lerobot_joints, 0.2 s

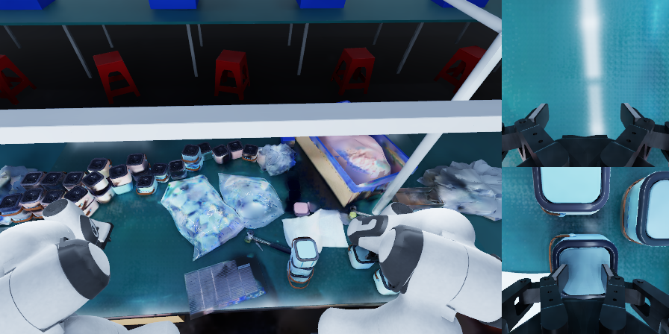R joints -22 0 -10 -157 -2 157 16, 336 -507 91, 0 -1 -100, -100 1 0, 41. L joints 15 -1 21 -147 1 146 85, 361 561 140, 0 -1 -100, -100 7 0, 85. Camera -61 11 1114, 65 -4 -76, -5 -100 1
{"right_j1.pos": -21.8, "right_j2.pos": -0.3, "right_j3.pos": -9.6, "right_j4.pos": -157.5, "right_j5.pos": -1.5, "right_j6.pos": 157.4, "right_j7.pos": 15.5, "right_grip.pos": 49, "left_j1.pos": 15.2, "left_j2.pos": -1.5, "left_j3.pos": 20.9, "left_j4.pos": -147.5, "left_j5.pos": 0.6, "left_j6.pos": 145.9, "left_j7.pos": 84.7, "left_grip.pos": 100}

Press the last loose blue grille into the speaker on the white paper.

{"right_j1.pos": -22.2, "right_j2.pos": -10.2, "right_j3.pos": -9.8, "right_j4.pos": -156.8, "right_j5.pos": -3.3, "right_j6.pos": 146.6, "right_j7.pos": 16.5, "right_grip.pos": 96, "left_j1.pos": 15.2, "left_j2.pos": -1.5, "left_j3.pos": 20.9, "left_j4.pos": -147.5, "left_j5.pos": 0.6, "left_j6.pos": 145.9, "left_j7.pos": 84.7, "left_grip.pos": 100}
